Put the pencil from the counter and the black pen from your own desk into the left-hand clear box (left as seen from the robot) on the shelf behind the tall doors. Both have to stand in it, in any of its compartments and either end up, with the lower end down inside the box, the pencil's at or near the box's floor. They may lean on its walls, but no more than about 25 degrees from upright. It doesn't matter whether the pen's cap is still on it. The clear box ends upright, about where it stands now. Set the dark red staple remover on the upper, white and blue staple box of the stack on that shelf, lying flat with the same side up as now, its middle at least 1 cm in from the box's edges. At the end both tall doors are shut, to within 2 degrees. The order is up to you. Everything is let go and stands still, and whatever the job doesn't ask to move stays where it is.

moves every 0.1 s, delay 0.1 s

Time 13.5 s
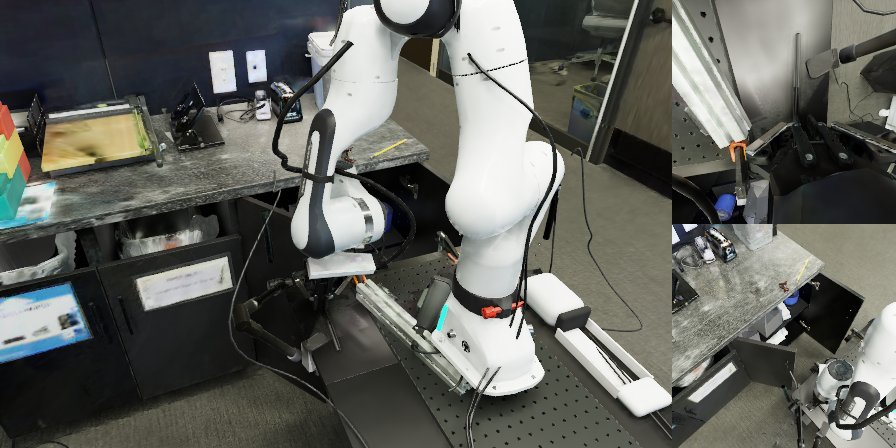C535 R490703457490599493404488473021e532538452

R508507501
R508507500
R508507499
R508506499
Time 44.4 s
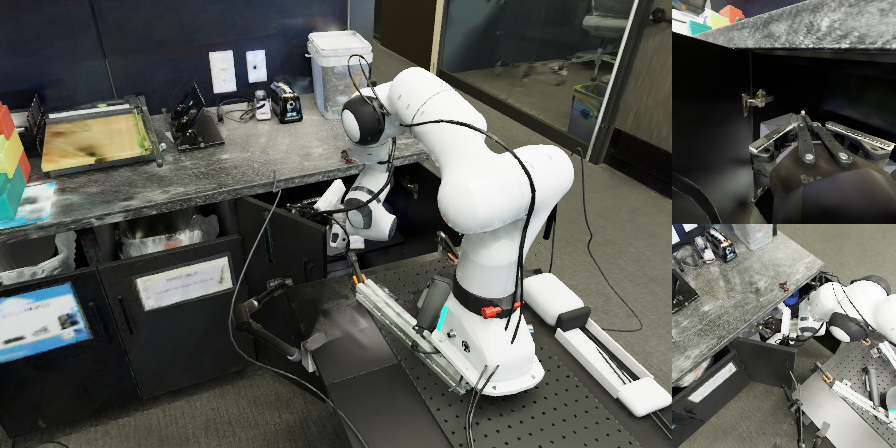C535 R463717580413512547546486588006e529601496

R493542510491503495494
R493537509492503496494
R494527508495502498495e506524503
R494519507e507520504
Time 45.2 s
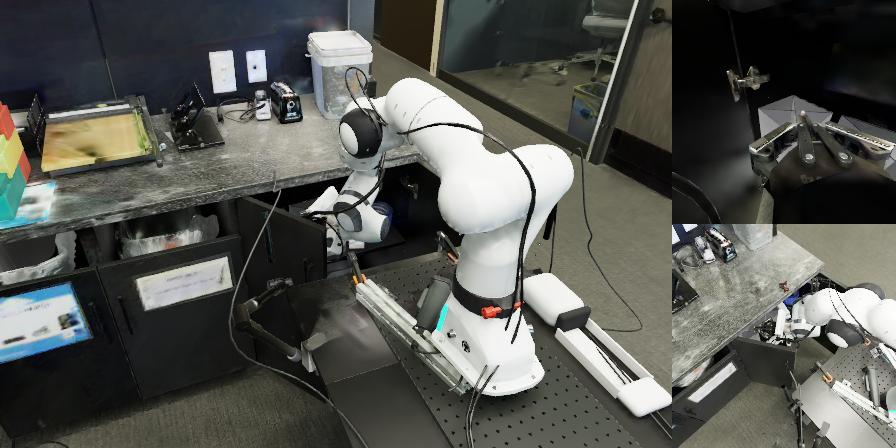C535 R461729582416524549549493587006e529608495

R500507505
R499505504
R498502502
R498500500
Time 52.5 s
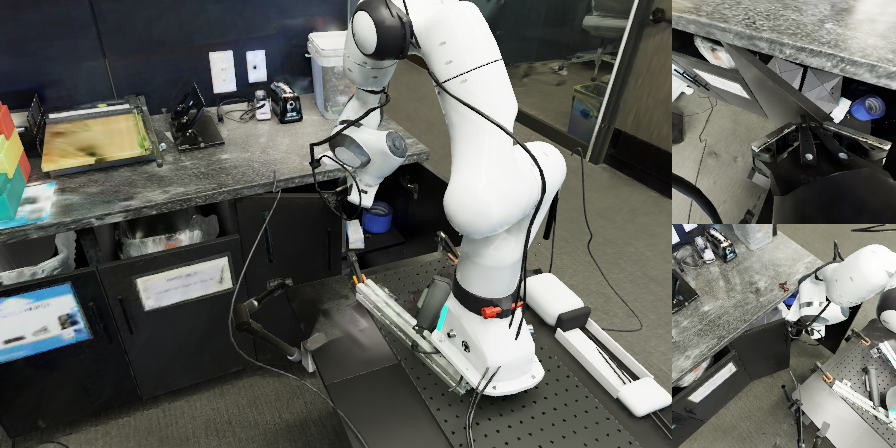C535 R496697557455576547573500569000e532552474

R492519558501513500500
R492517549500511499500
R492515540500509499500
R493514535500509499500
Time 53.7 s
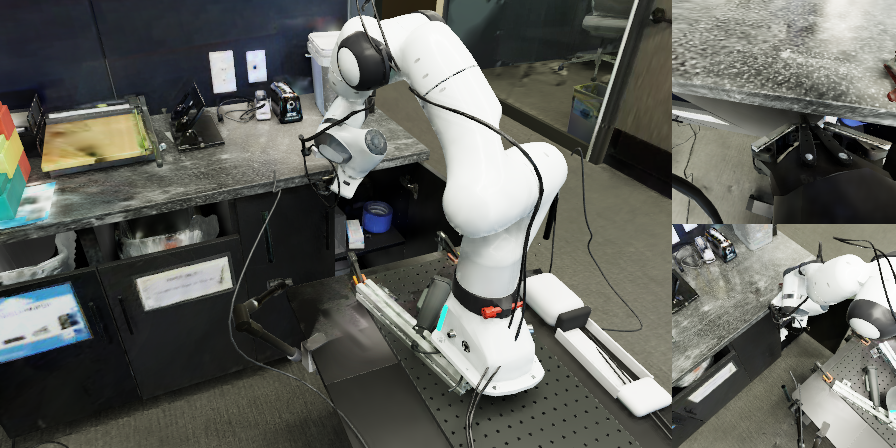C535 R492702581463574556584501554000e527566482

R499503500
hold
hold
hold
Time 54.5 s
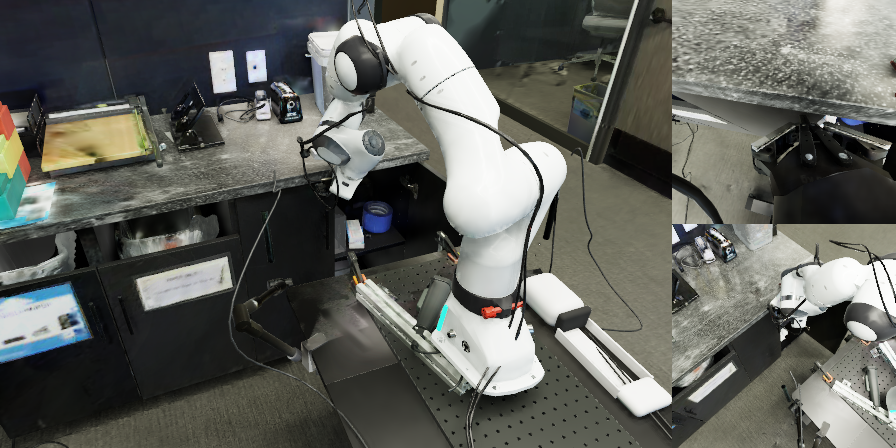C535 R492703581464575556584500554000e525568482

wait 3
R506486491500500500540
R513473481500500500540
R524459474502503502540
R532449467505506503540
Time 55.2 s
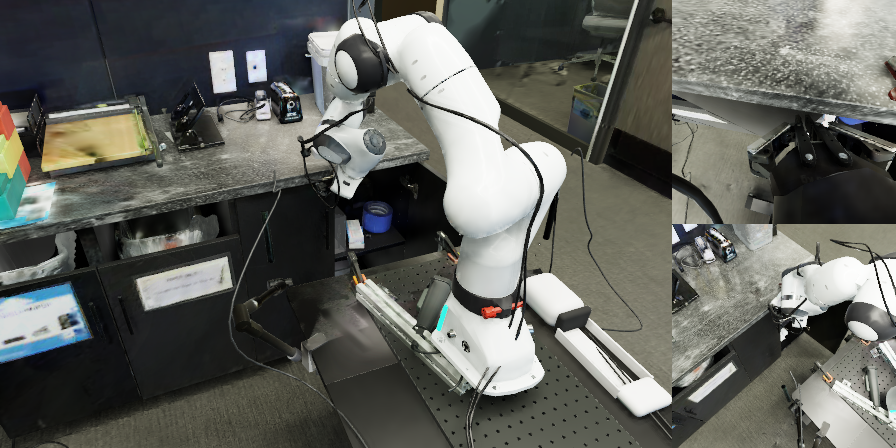C535 R494701580464575556584500554018e526565481

R536444473509505508540e518443461
R537444479512503512538
R540440493514500513528
R543436505515498513519
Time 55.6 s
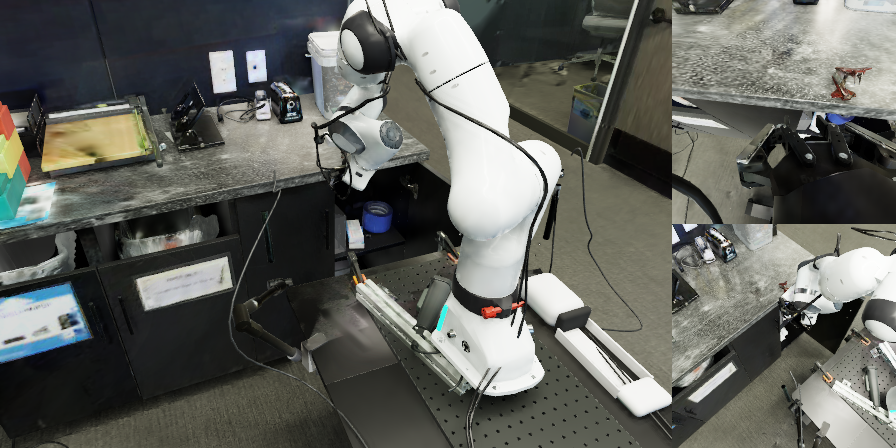C535 R503687577463568563586501550056e529554473

R540435511514498509509
R534437511513497505500
R520451508510498504500
R508466506509498504500
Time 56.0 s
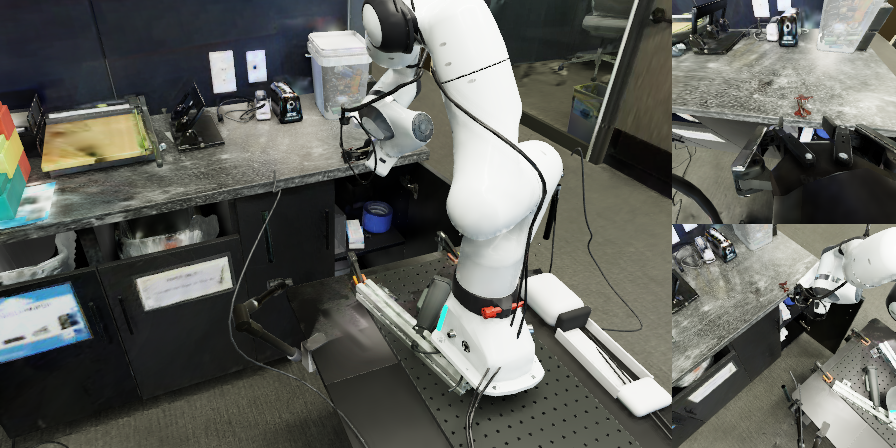C535 R515670584458556571586501550071e538545470

R501482500506497503500
R500493496504497501500
R501498494502498500500
R502498494
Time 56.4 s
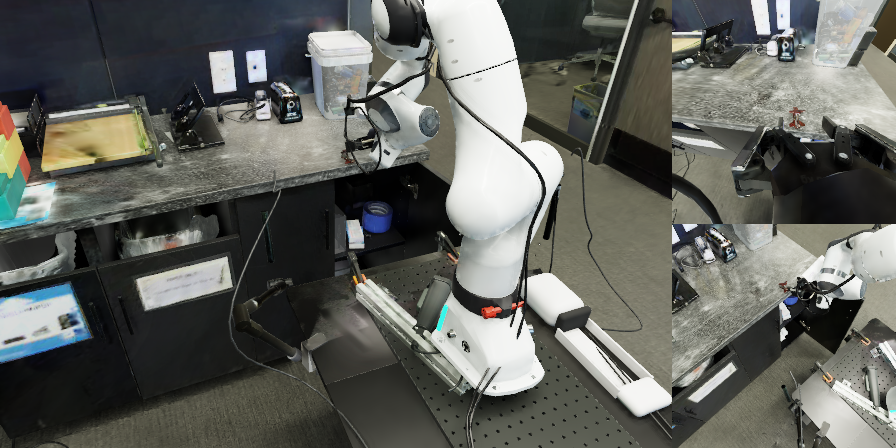C535 R516664586456552573586501551071e541542468

R502498494
R502498494
R502497495
R501496496
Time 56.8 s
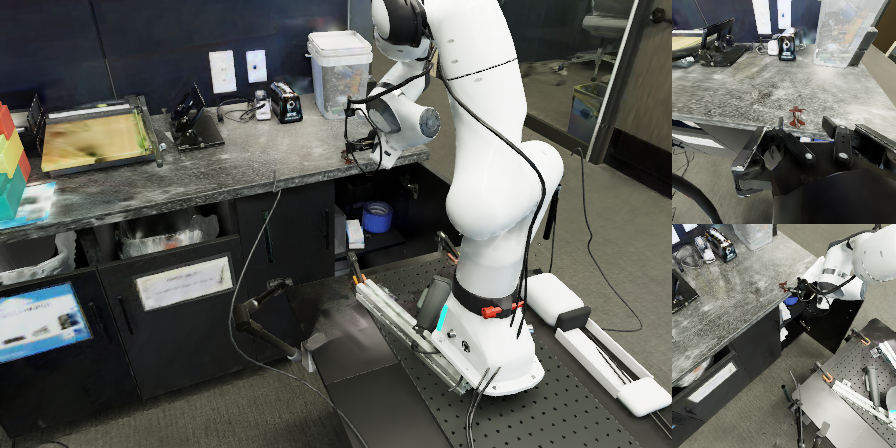C535 R516665585456551573586500552071e541542468

R500496497
R499497498
R499498499
hold
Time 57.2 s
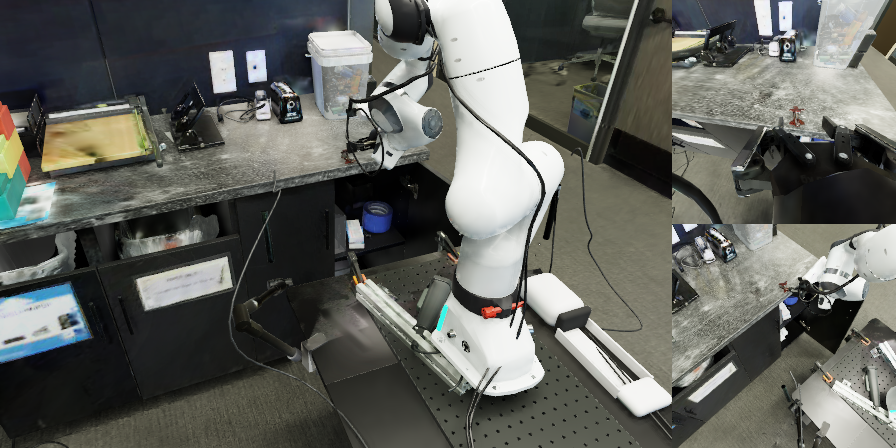C535 R517664584455551573585500552071e543541468

hold
R500502501
R500502501
R500502501
R501502501
R501502501
R501502501
R500502501
R494509510
R489516519500499500500
R483523529
R480528536
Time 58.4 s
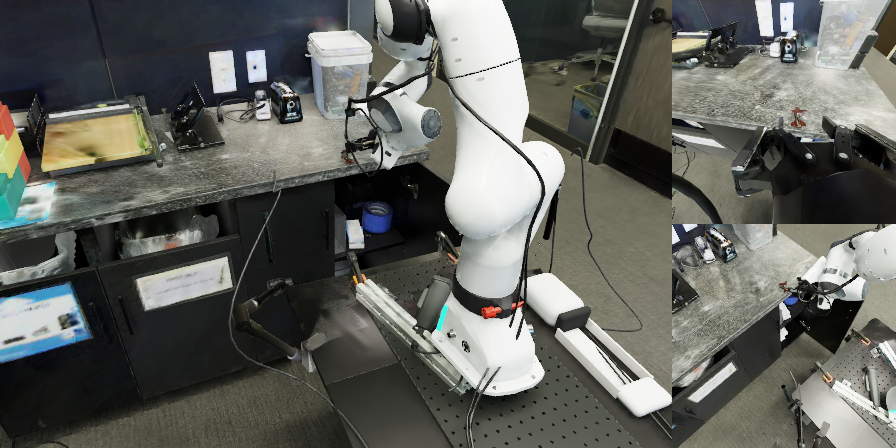C535 R515664585454550573585500553071e542542468

R480529537
R481528534
R487521526
R492514519
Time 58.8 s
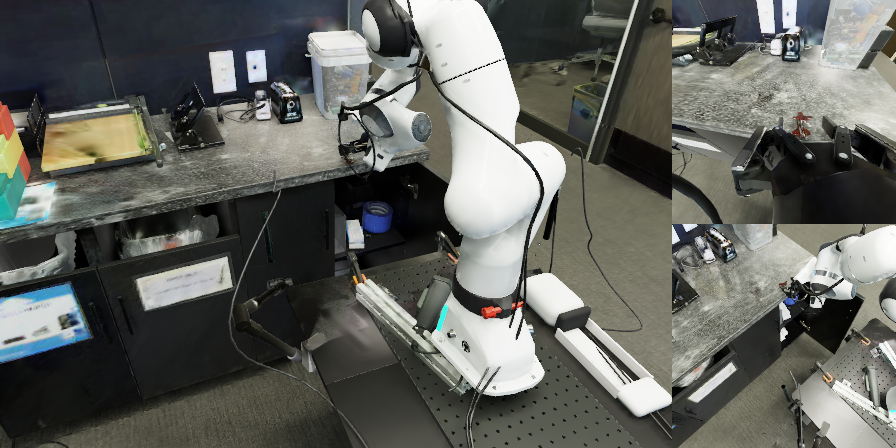C535 R510670593453550573584499555071e537548474

R496508513
R498504510
R499502508
R499503507
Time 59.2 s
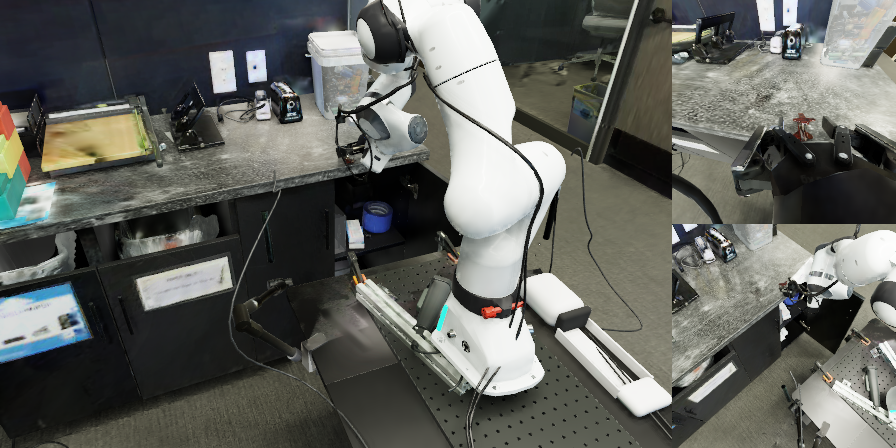C535 R509672595453550573584499555071e535552476

R499504506
R499504504
R500504502
hold
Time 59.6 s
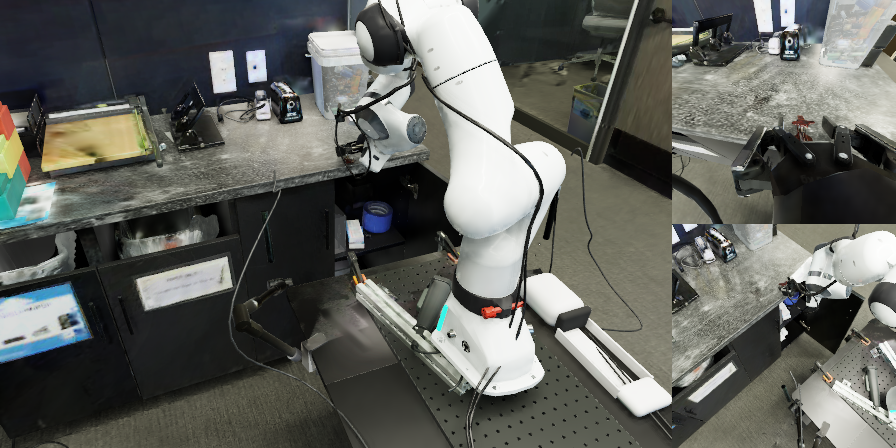C535 R509673597454550573584500554071e535553477

hold
hold
R500498499
R500498499
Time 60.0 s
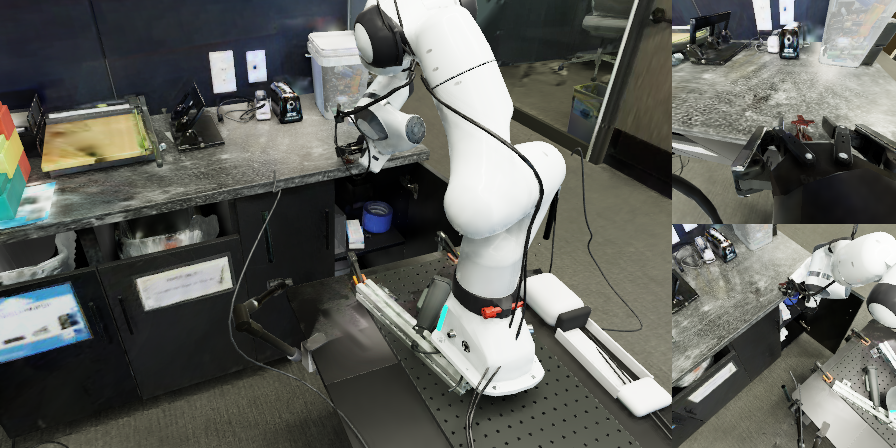C535 R509673597454551573585500553071e535553477

R500498499
R500498499
R500498499
R500498499
R500498499
R500498499500499500460
R499499499500499500460
R499499499500499500460
R499499499500499500460
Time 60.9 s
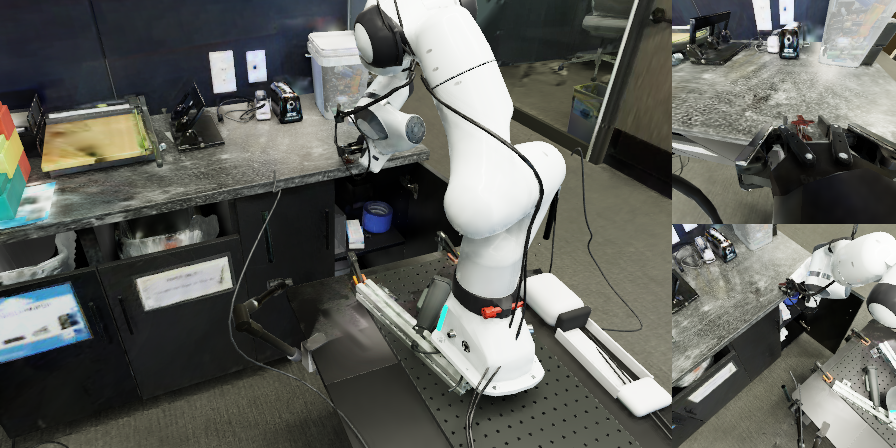C535 R509673597454551573585500553052e535553477

R499499499500499500460
R500499499500499500463
R499499499500499500463
R504487492499500499463
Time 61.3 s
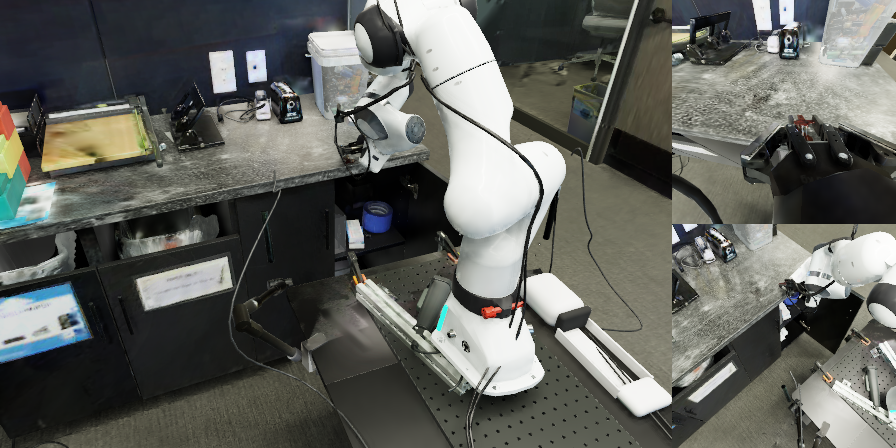C535 R509673597454551573585500553038e535553477

R509474486499500497490
R519468473494501491490
R526466462489502485490
R528478456486500486490
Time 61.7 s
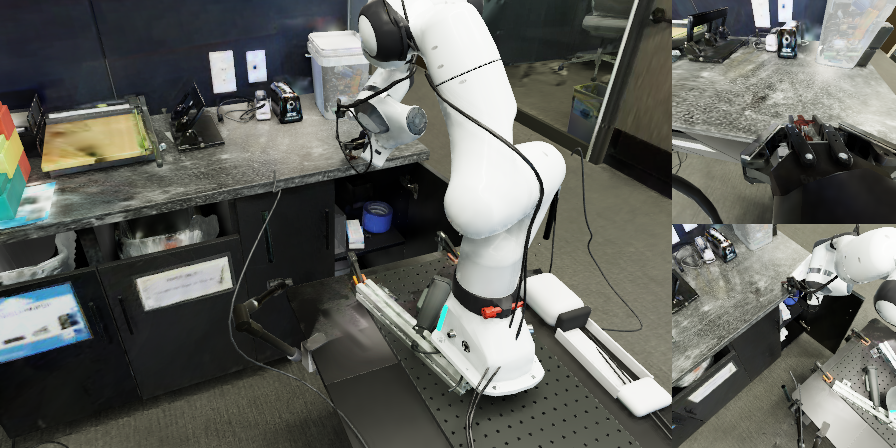C535 R512669595458556572585496552038e537549474

R526490455485498488490
R526518460485495495490
R528541465485492499490
R529567475487490505490
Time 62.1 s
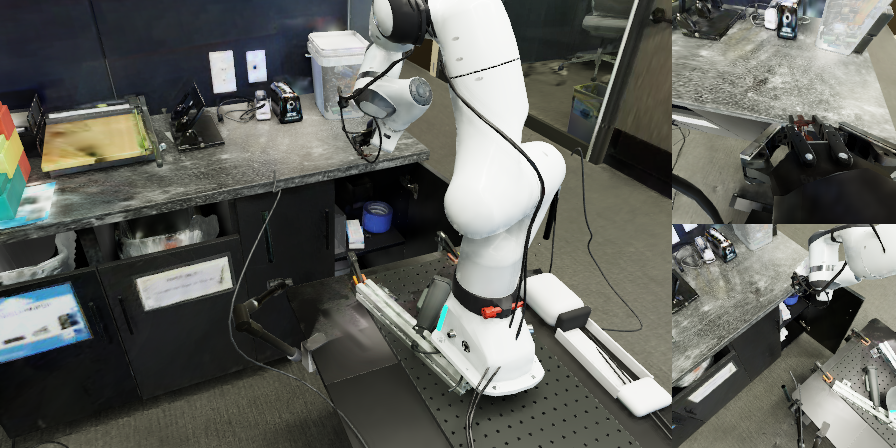C535 R520665584464570562583493555038e542542469

R526584484489487509490
R522597495494487511490
R519604504498486510490
R513607515504487508490
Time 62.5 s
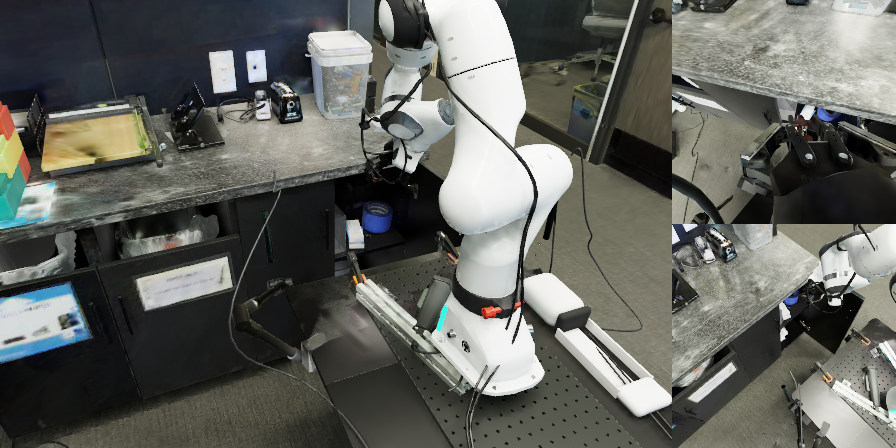C535 R528685579452571551576505564038e545549478

R508607526508489506490
R501605537512493504490
R497603543515495503490e504607549
R488599549516500503490e505610539
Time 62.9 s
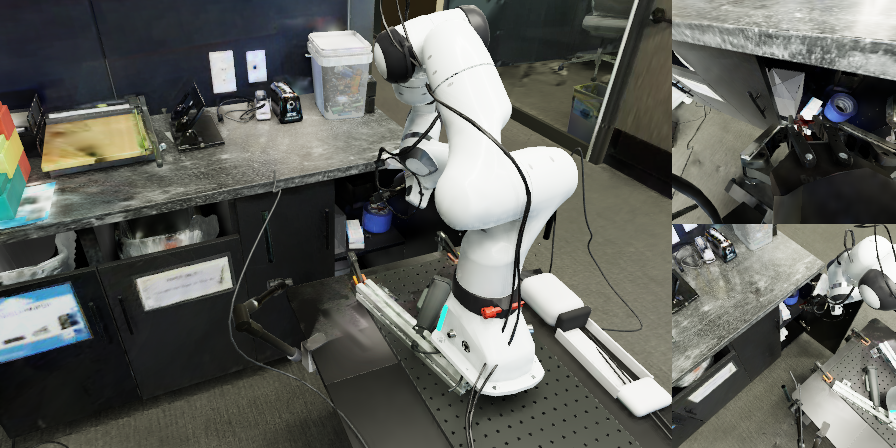C535 R532712583442565549569506572038e546570494

R483595554516505503490
R479583552513509505490
R476573548510510506490
R479557539506509505490
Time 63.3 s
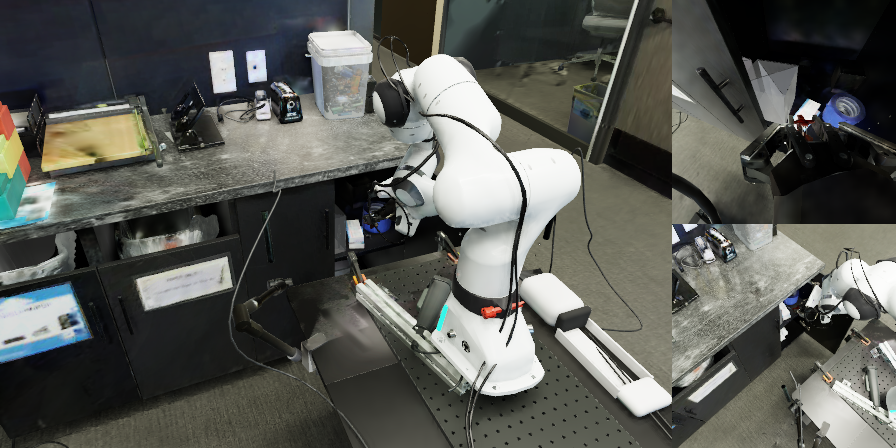C535 R527735596443556560572500569038e546596502

R484545532504508504490
R492531523503506502490
R499520516502505502490
R503514509501504501490
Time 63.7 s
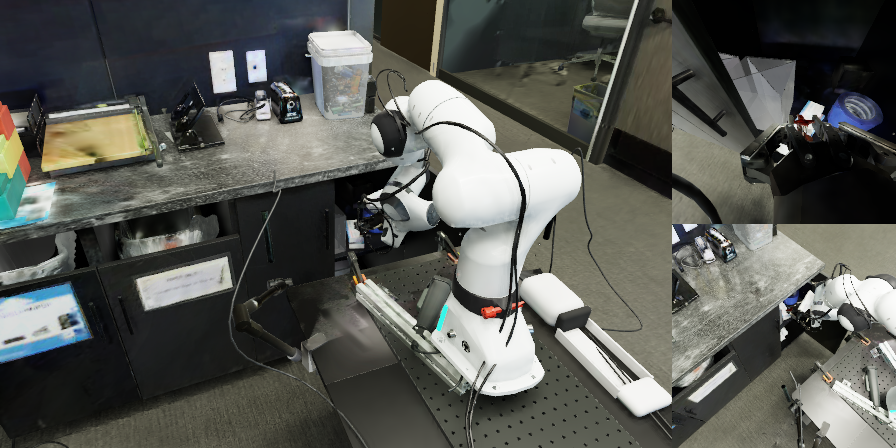C535 R521746603444551565576500565038e546611503

R505512506501503501490
R505511503
R504512501
R503511499
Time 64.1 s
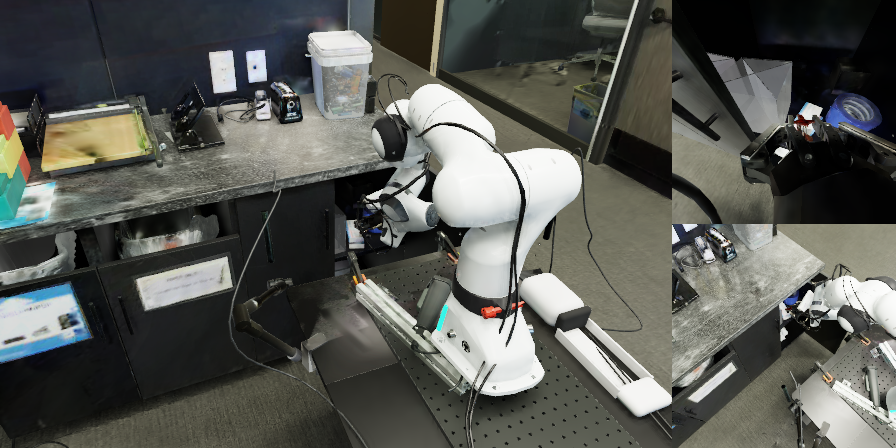C535 R521746605445550566577500564038e547614503

R501509499
R500504500
hold
R500498501
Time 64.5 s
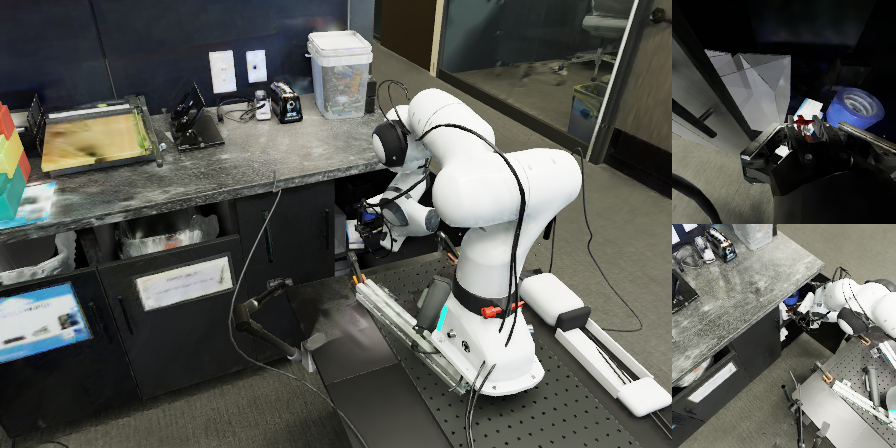C535 R522750605445550567578501563038e547617502

R500497501
R501498500
R501498499
R501499499
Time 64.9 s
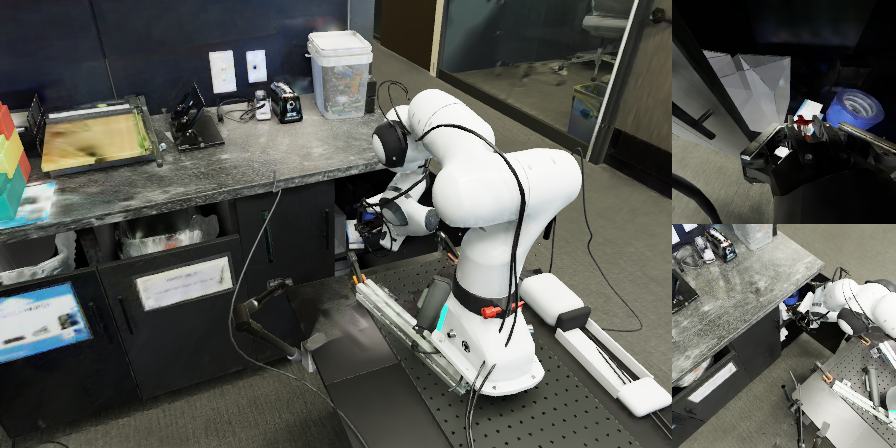C535 R522749606445550567578500563038e547617502

R501499498
R500499498
R500499498
R500499498
R497502509499502500490
R495506519499503500490
R492512528499504500490
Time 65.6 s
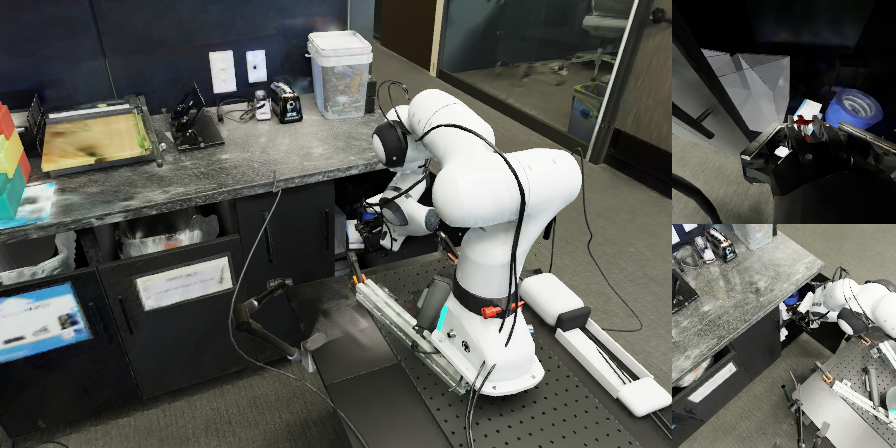C535 R522749606446550568578500563038e547618502

R489519532500505501490
R490524526500505502490
R491527519500504502490
R493526512500504502490e513553485
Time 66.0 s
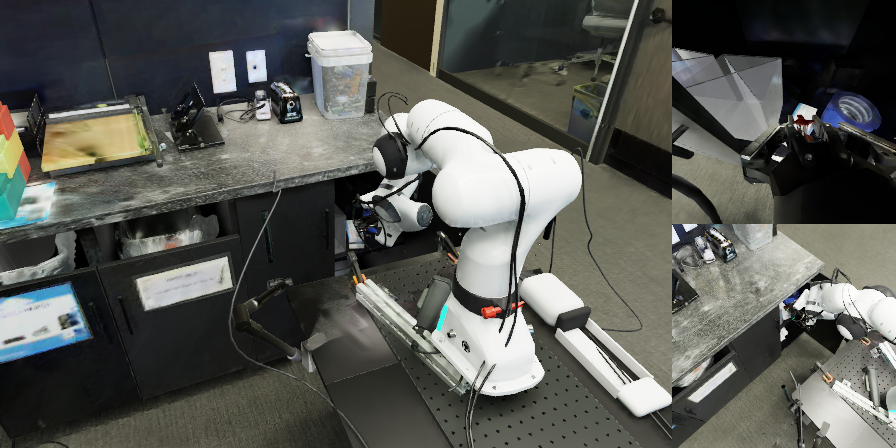C535 R521752614450551570581499558038e548626500

R494523510500503502490e513548486
R496515509501502502490
R498509508
R498505505
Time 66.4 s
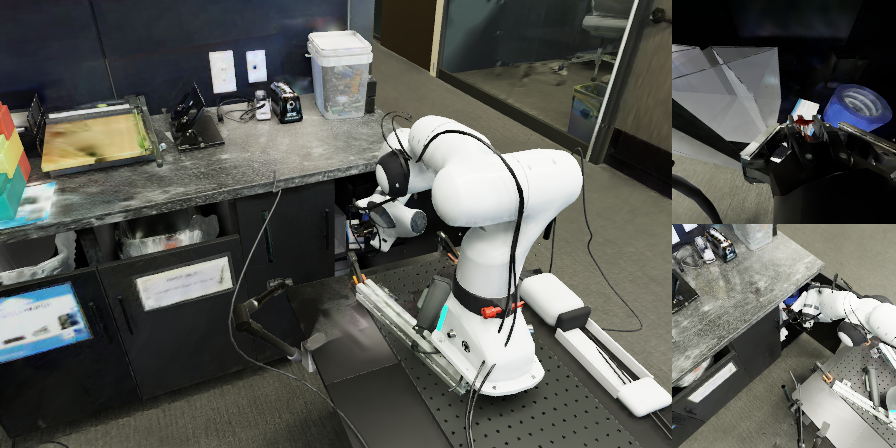C535 R520757615453551572583500555038e550635498

R496503503
R495503502
R495502501
R496501501
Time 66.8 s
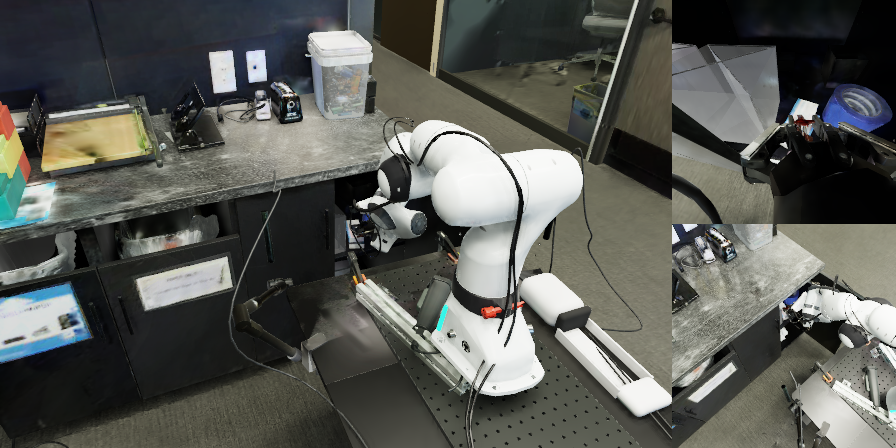C535 R520758616452551572583499556038e551637497

R498500501
hold
hold
hold
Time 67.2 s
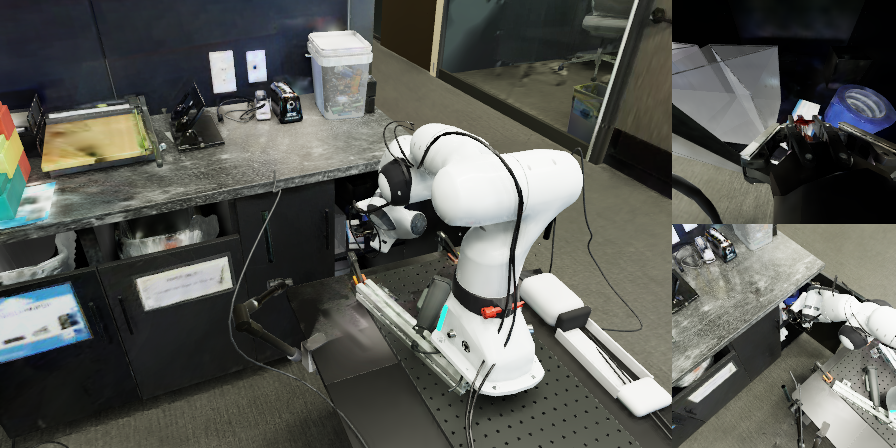C535 R519758616451550572583500556038e551639496

hold
hold
R500501499500500500514
R500501499500500500513
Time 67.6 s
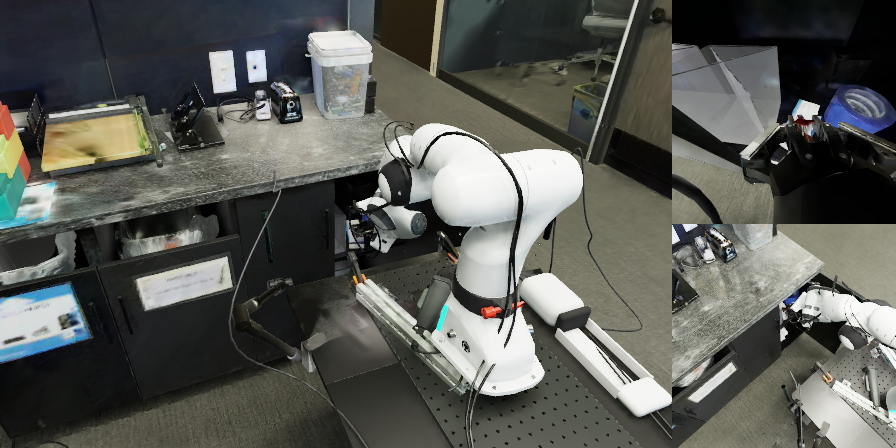C535 R519758616451550572583500556038e551639496

R500501499500500500513
R500501499500500500506
hold
hold
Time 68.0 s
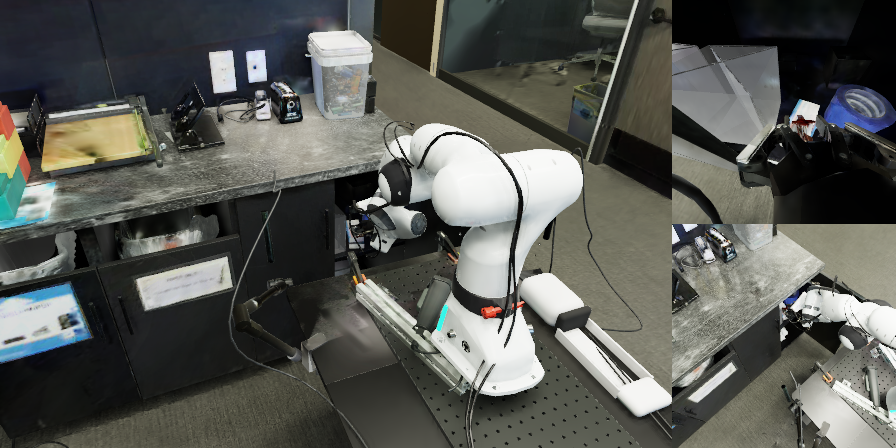C535 R519758616451550572583500556051e551639497

R508492488
R516483476
R528465463495504498500e505403529
R538446455491509495500e506378529
R540425447488511493500
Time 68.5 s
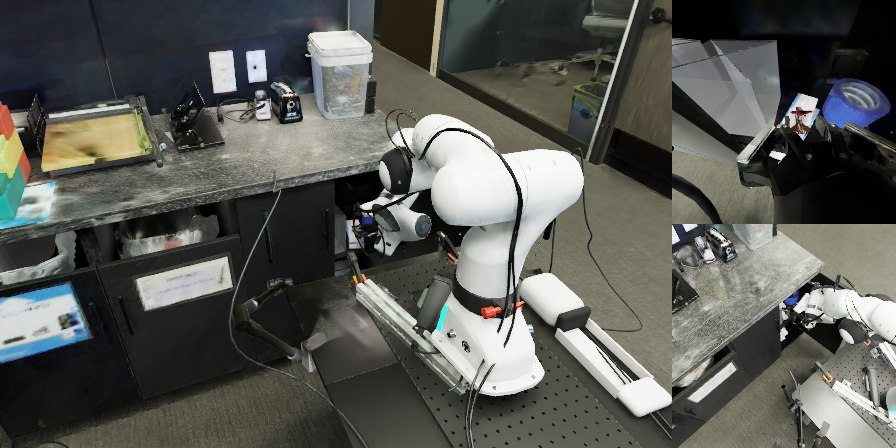C535 R524756613452551572583500555051e552630500

R541422429485511492500
R542431406482509490500
R544438390481508490500
R548433392484507491500
